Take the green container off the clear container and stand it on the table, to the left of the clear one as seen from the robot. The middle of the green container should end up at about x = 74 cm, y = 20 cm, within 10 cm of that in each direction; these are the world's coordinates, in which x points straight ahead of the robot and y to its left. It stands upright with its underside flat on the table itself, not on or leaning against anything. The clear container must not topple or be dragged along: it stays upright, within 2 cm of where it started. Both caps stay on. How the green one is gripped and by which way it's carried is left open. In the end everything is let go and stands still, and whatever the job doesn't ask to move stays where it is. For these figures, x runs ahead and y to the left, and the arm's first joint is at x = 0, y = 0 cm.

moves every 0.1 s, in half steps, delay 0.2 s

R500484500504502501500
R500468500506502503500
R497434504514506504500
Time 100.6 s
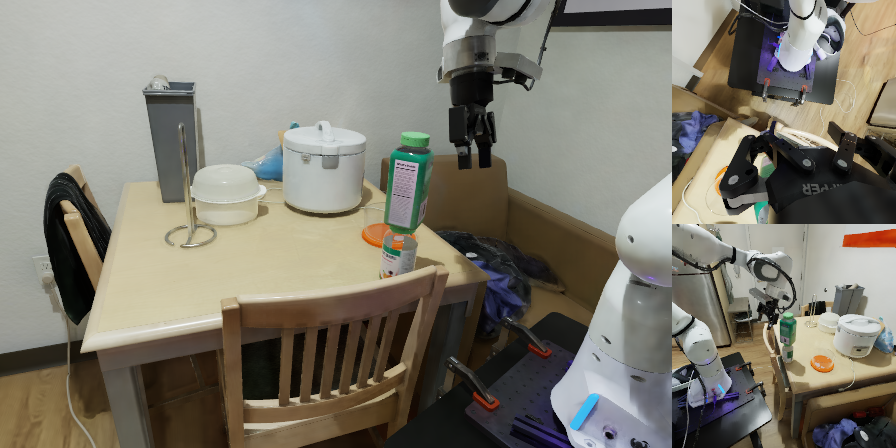C525 R567555427514593466434483427087e627469355

R495404507519508507500
R483390524524510505500
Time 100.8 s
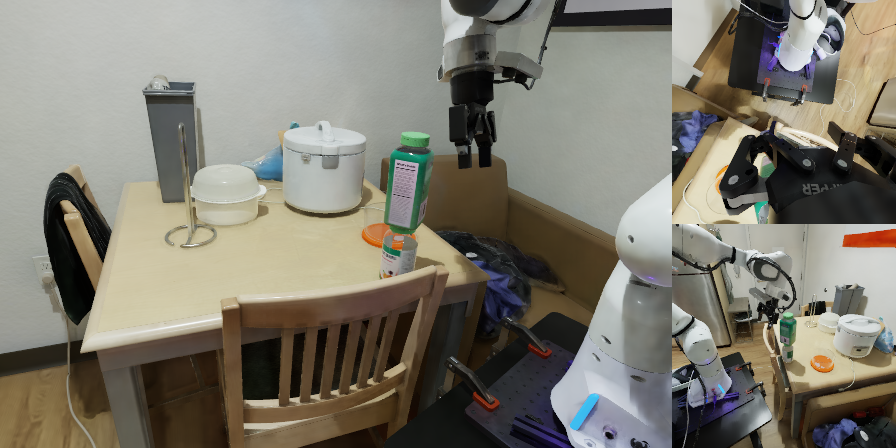C525 R567553427513594467434483427087e628469354

R473388539524512505500
R457414563524512503500
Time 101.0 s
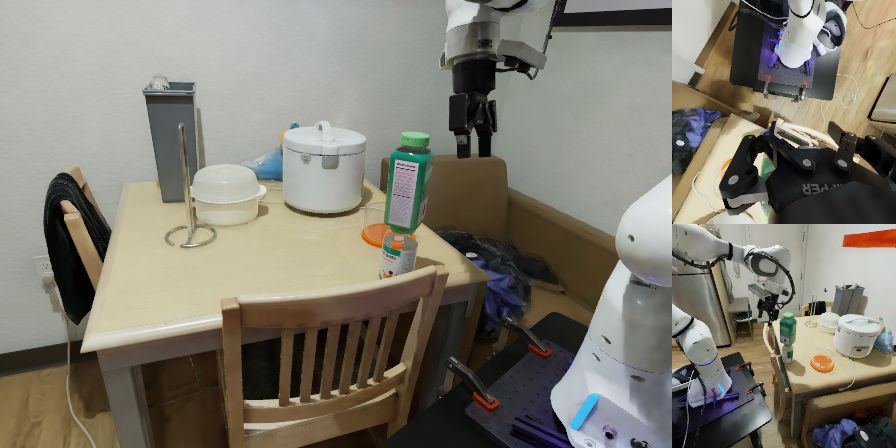C525 R564544429508596474433486427087e630470352

R447440582524514503500
R436470598524514501500
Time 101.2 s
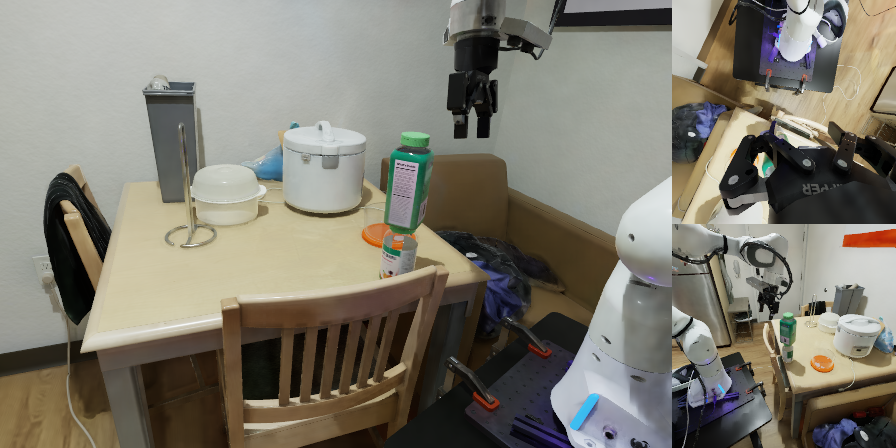C525 R561537433505598480431489429087e630470351

R427490611524514501500
R426500615524512501500
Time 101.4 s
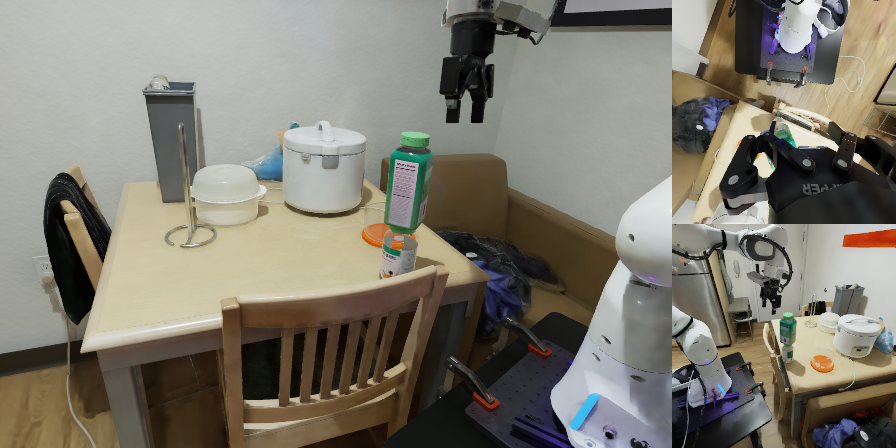C525 R556535439502599486429492430087e628469353

R426502613524512501500
R441498597520510501500
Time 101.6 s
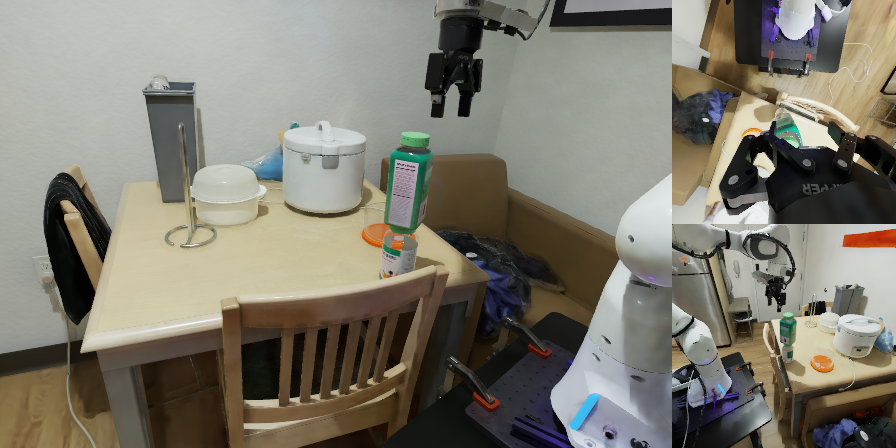C525 R552536444501599490428494431087e625468356

R453494580516510500500
R472492555512508500500
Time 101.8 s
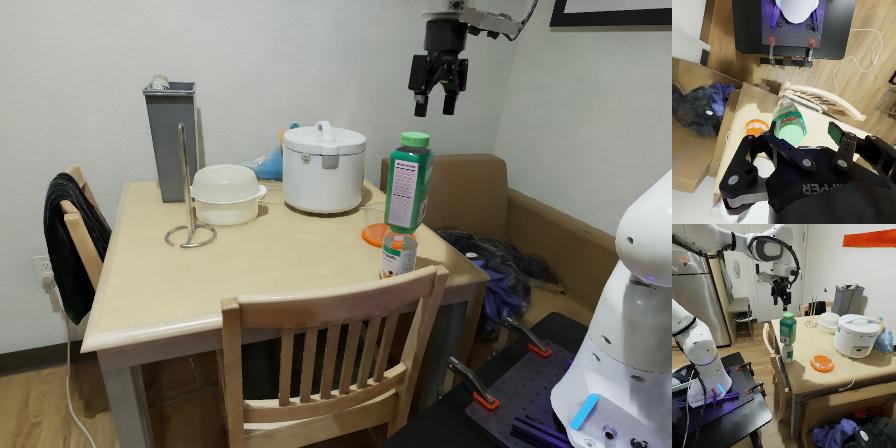C525 R546537452499600496426496433087e621467360

R487490537508506497500
R497490524506504497500
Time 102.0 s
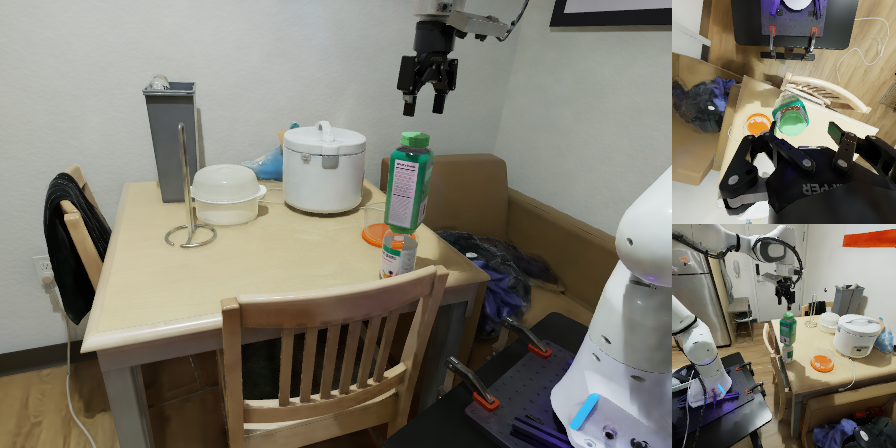C525 R544537455499600497425497434087e619467362

R499488520504502497500
R500490518
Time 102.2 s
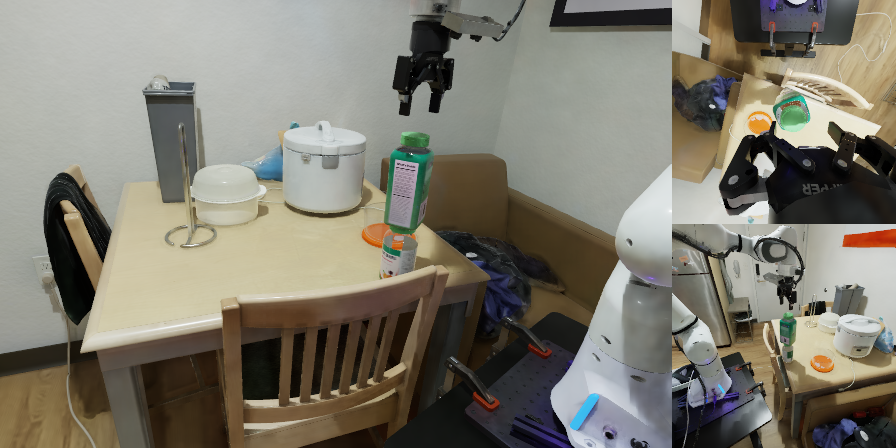C525 R543537456499600498425498434087e619467362

R500492516
R500494514
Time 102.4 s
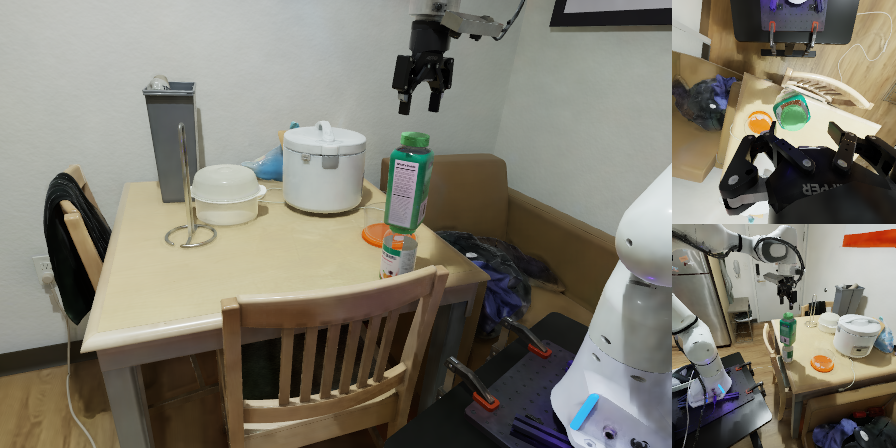C525 R543536456499600498425498434087e619467363

R501496508
R499498504
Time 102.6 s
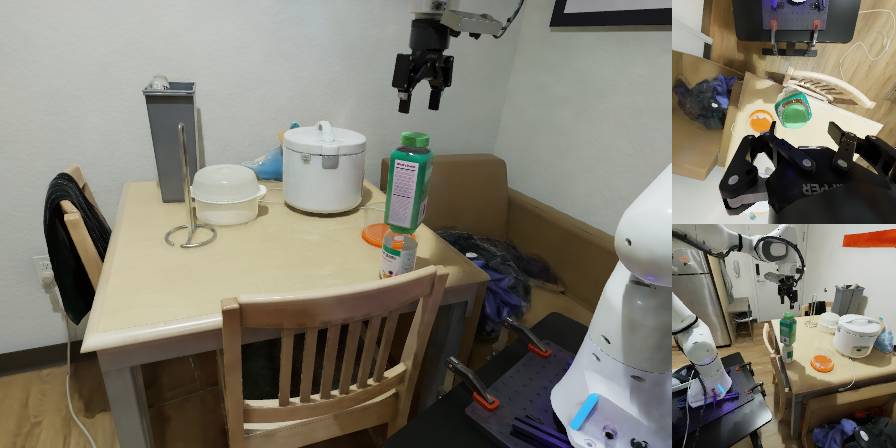C525 R543536457499600499424499435087e618467363

hold
hold
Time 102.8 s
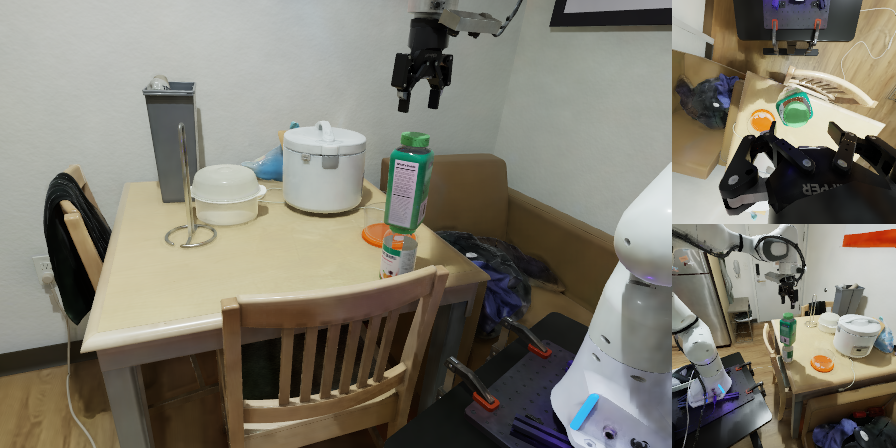C525 R543535458500600500424500435087e618467363

R503500496
R503500496
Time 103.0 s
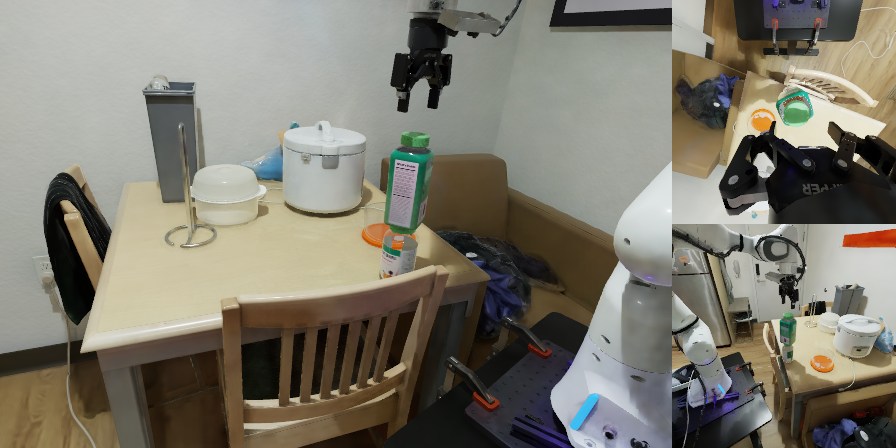C525 R543535458500600500424500435087e617467363

R503500496
R503500496
R503500496
R503500496
R503500496
R506512501
R508524503
R507550505
R505572505
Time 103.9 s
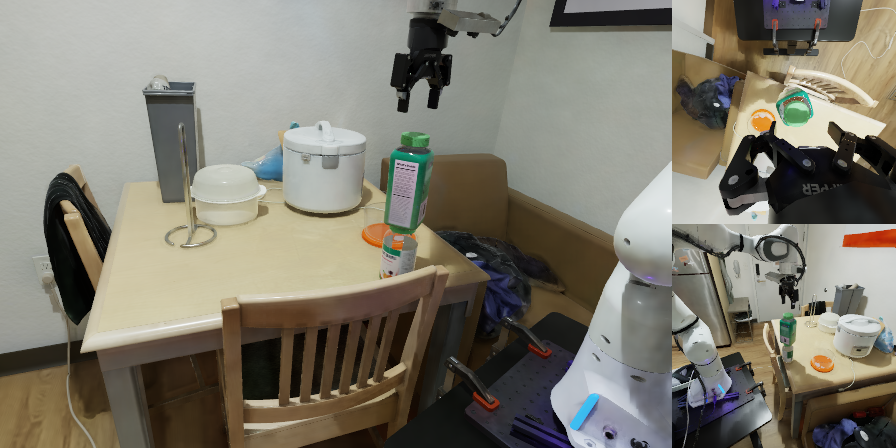C525 R544536458501600499424500435087e617467364

R501578506
R499572506
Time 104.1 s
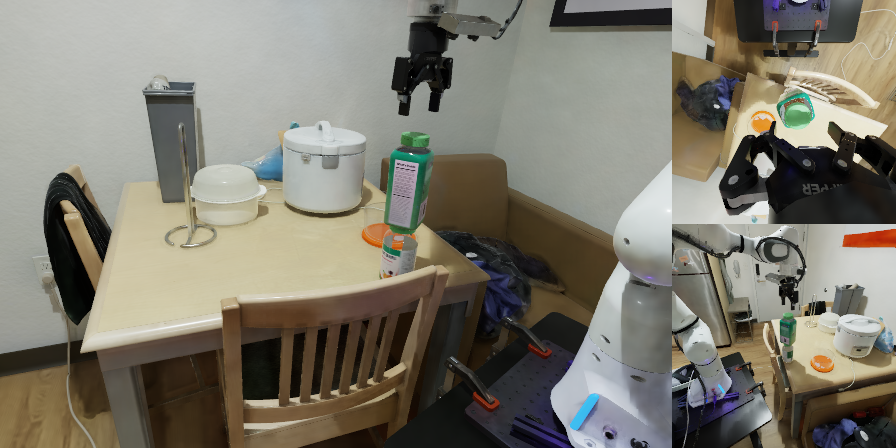C525 R544541458502600498424500435087e617467364

R499556506503498504500
R499542506505498505500
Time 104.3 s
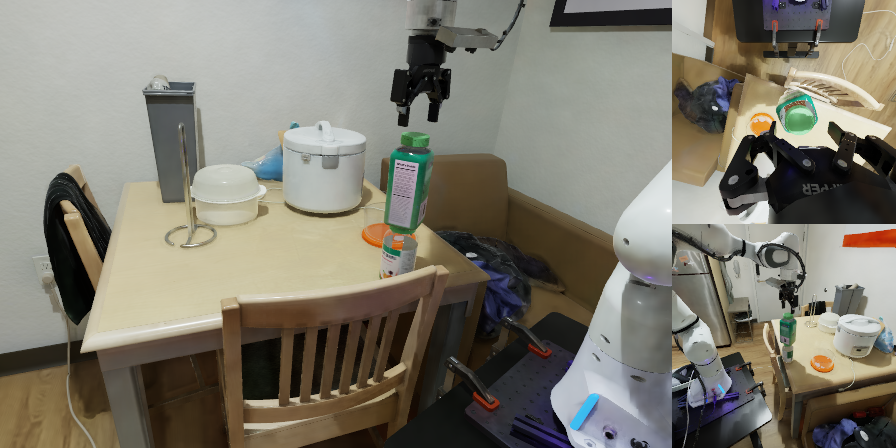C525 R544546458502600498424500435087e616467365

R499528506505500505500
R499522506505500505500
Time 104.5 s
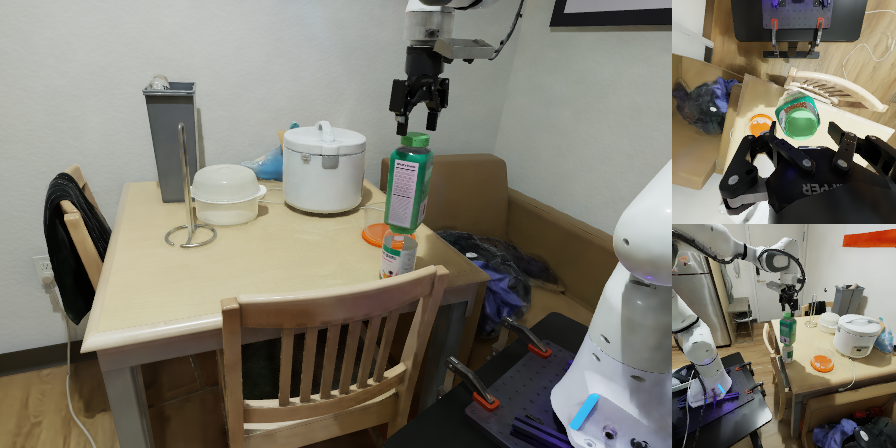C525 R544548458502600498424500435087e616467365

R499516506505500505500
R499512506505500505500
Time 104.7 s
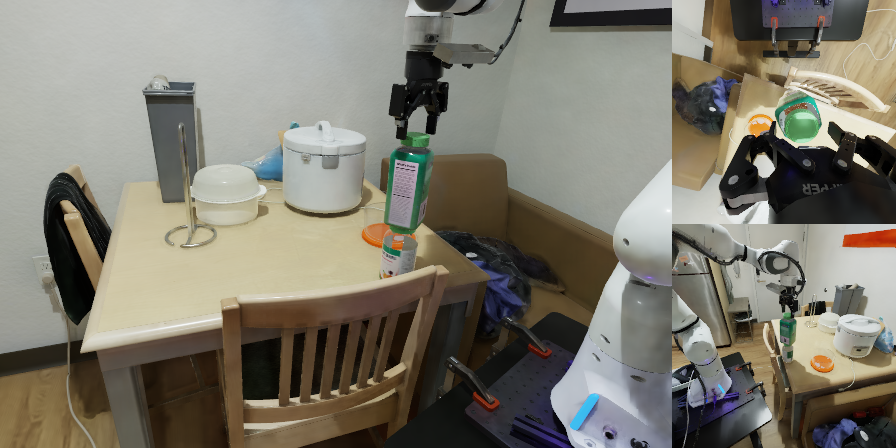C525 R544549458502600498424500435087e616467365

R499510506505500505500
R499508506503500504500
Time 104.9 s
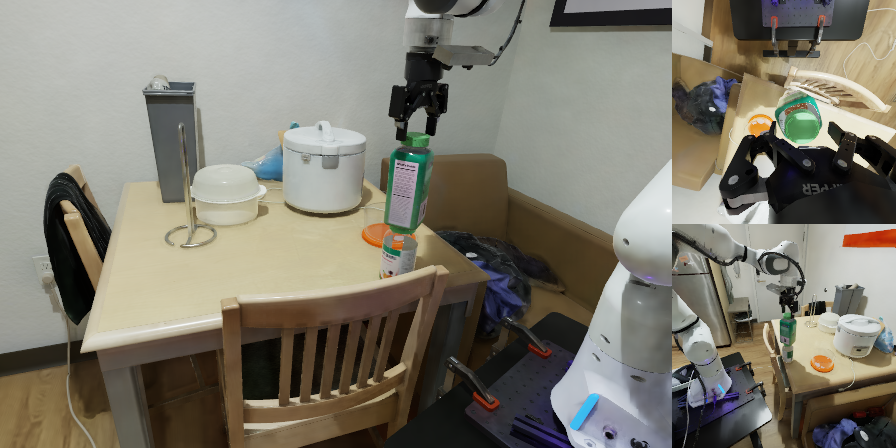C525 R544549458502600498424500435087e616467365

R499508504
R502508502
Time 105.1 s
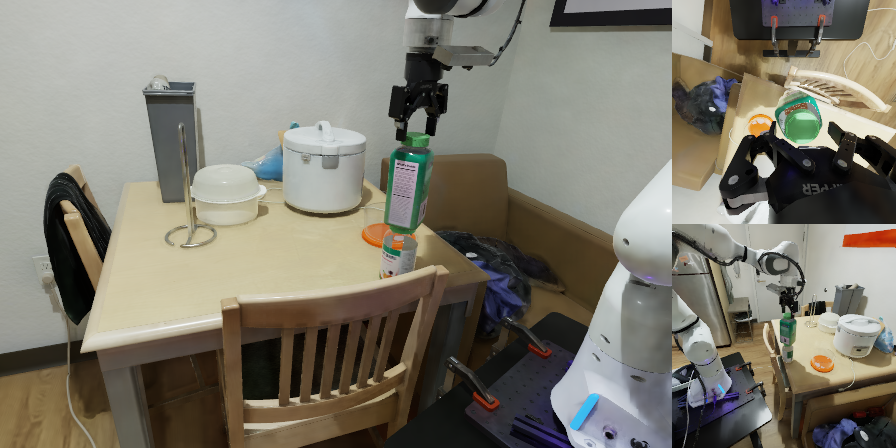C525 R544549458501600498424500435087e616467365

R502506500502498502460
R500502498502498502460
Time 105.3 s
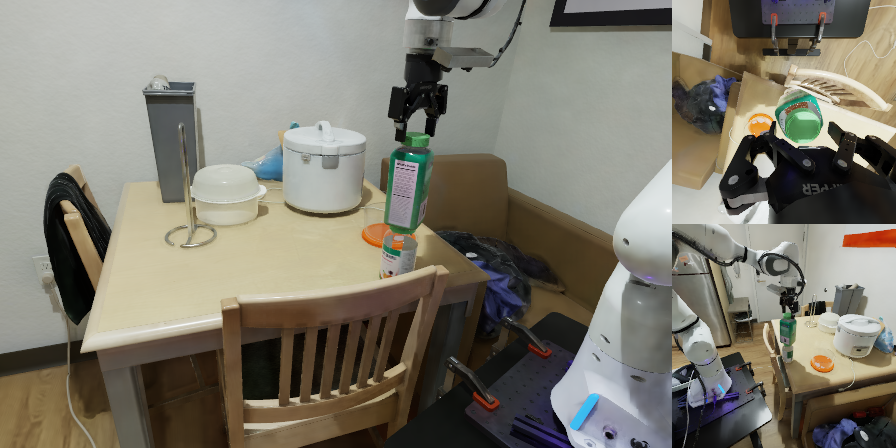C525 R544550459501600499424500435087e616467365

R501498496502498502460
R501498496500498500460
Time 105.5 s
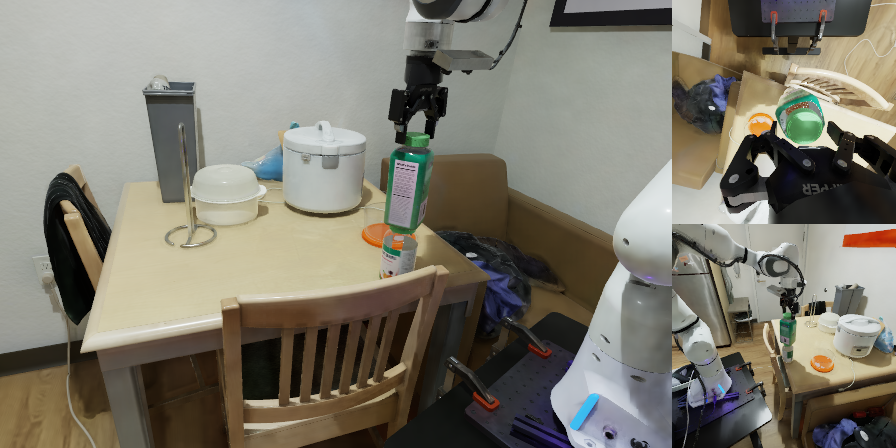C525 R544551459500600500423500436071e617467365

R501498496500498500460
R498500498500498500460
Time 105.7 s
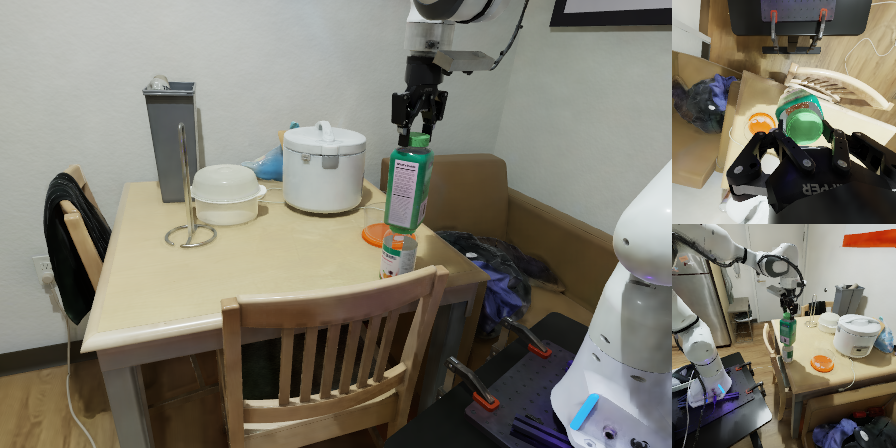C525 R544551459500600500423500436058e617467364

R498500500500498500460
R498500500500498500460
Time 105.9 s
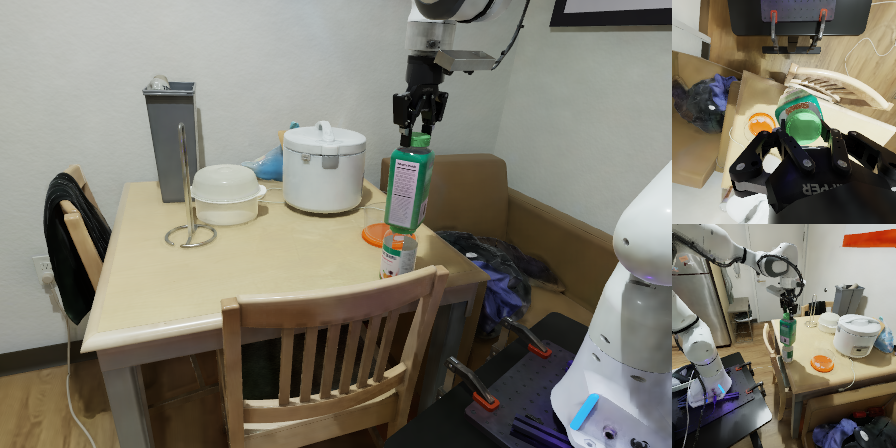C525 R544551459500600500424500435058e617467364

R498488500
R498478500
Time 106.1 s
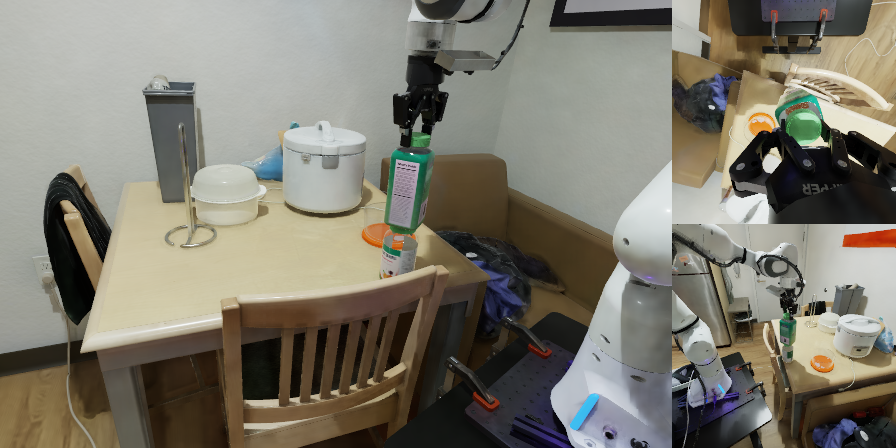C525 R544551459500600500424500435058e617467364

R498458500
R498438500
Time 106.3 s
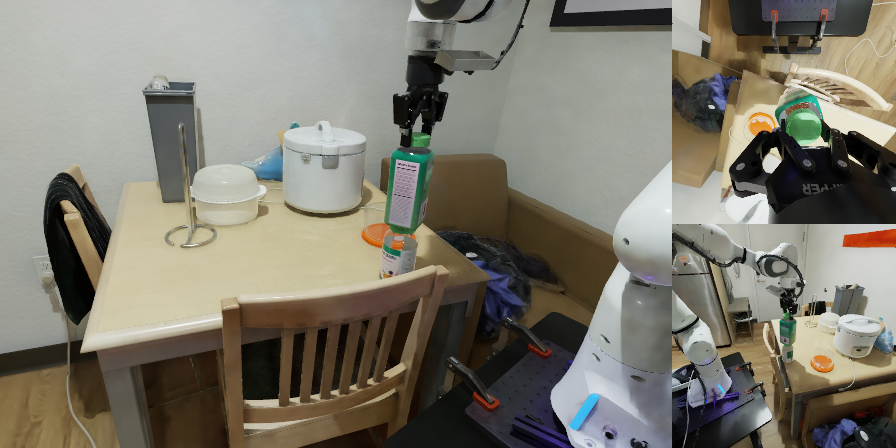C525 R544550459500600500424500435058e617467364

R488432502
R477434503
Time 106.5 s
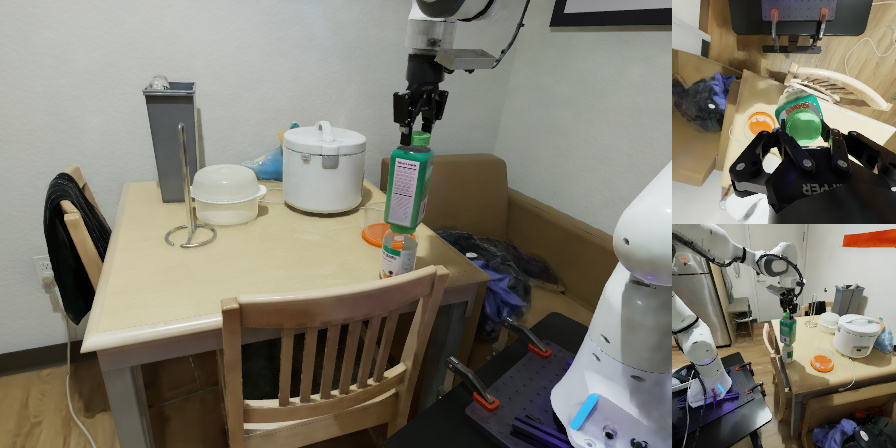C525 R544548459499600501424500435058e618467363

R477452503
R484470502
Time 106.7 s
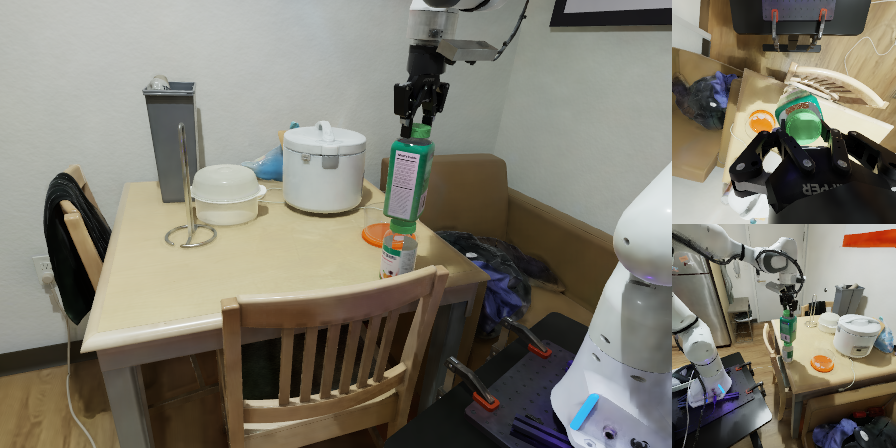C525 R543544459498600502424500434058e618467363

R488482500495502495490
R492488501495504495490
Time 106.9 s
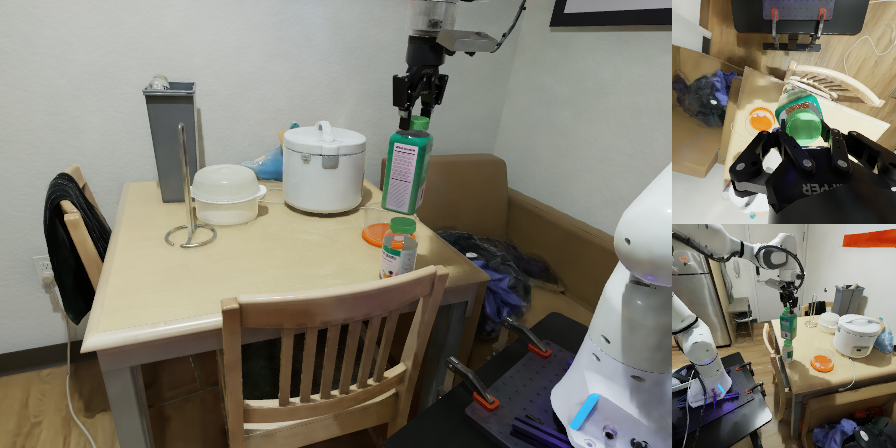C525 R542542459498600502425500434058e618467363

R492490503495504495490
R492488503495504495490
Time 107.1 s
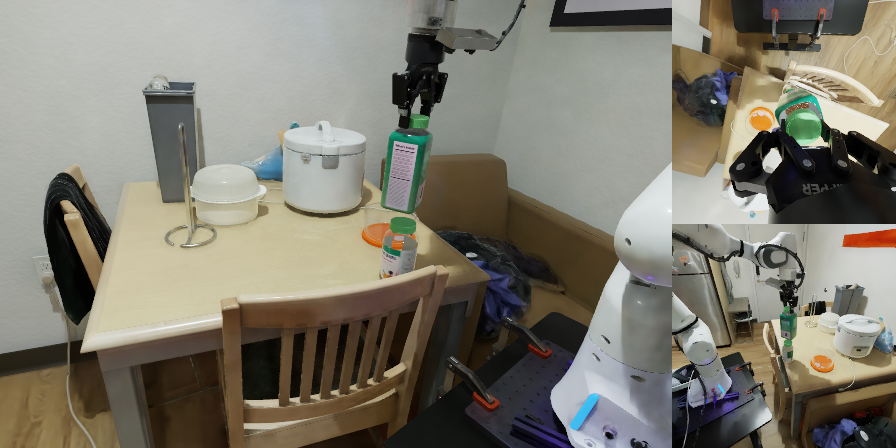C525 R542542459498600502425500434058e618467363

R490490503496504497490
R492492503
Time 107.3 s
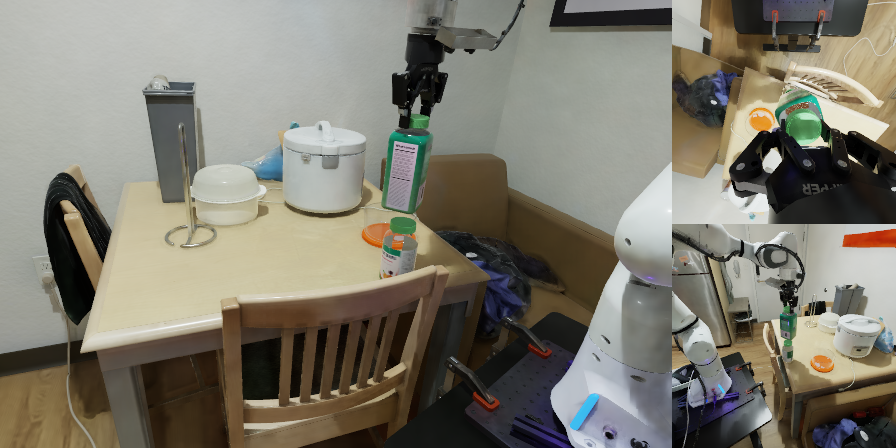C525 R542541459499600501425500434058e617467364

R494496501
hold
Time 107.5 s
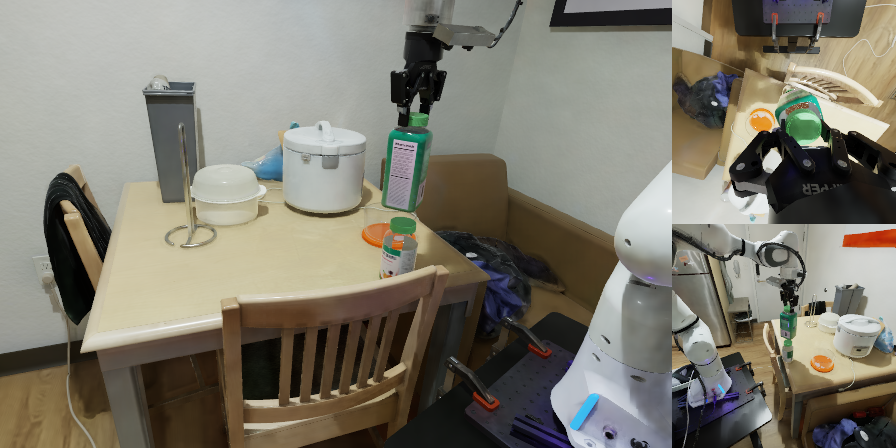C525 R541540459500600500424500435058e616467365

hold
hold
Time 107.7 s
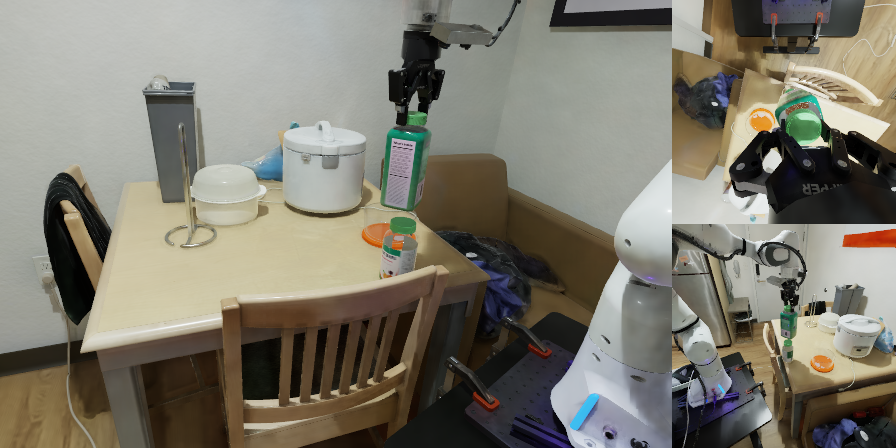C525 R541540460500600500424500435058e616467365

hold
hold
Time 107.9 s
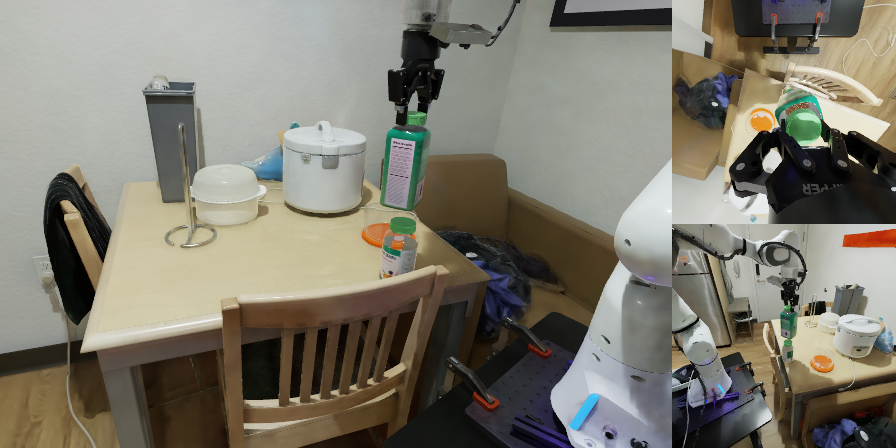C525 R541540460500600500424500435058e616467365

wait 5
R486502498
R472502500
R440506508
R413508517
R371514529
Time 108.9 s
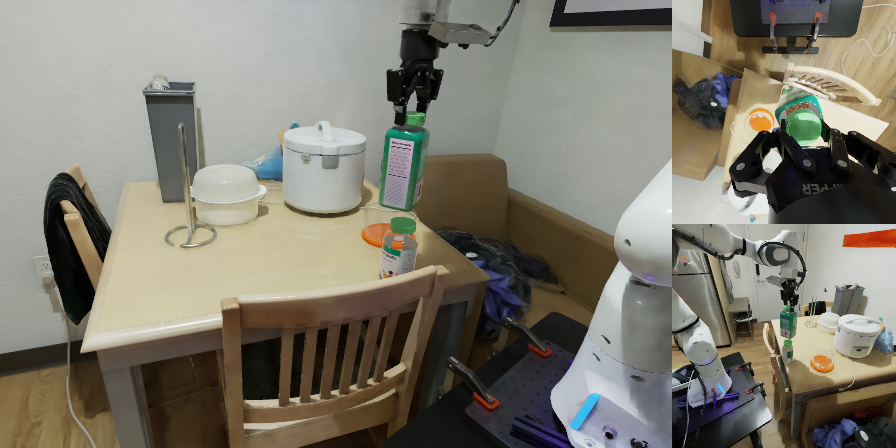C525 R539540459500600500424500435058e615467366

R337518541
R314522548
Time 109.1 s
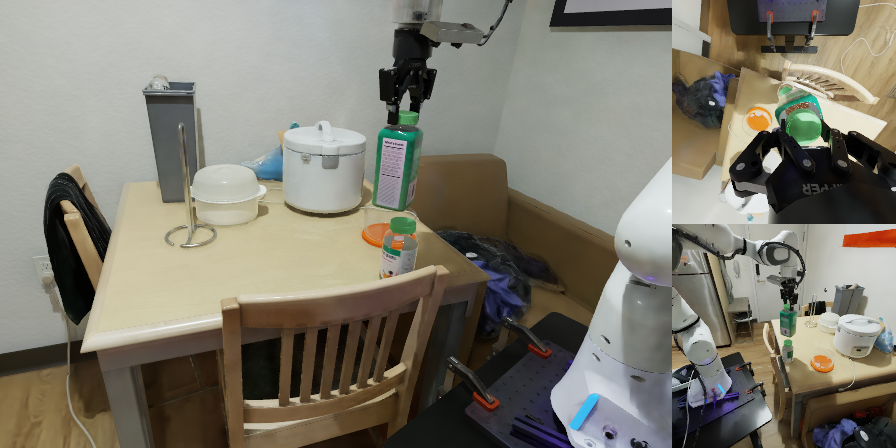C525 R533540458500600500424500435058e612467368

R303526554
R301530556
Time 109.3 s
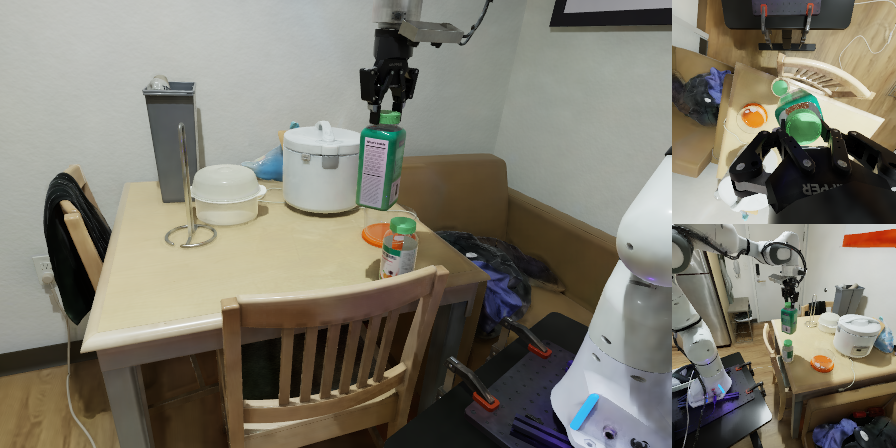C525 R518541460500600500424500435058e604468376

R301532558
R307540557
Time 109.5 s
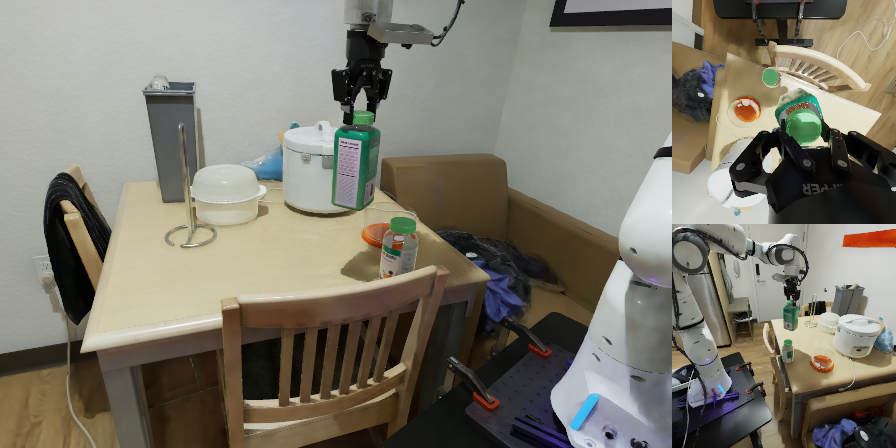C525 R508542462499600500424500435058e598470381

R311546555
R319562554
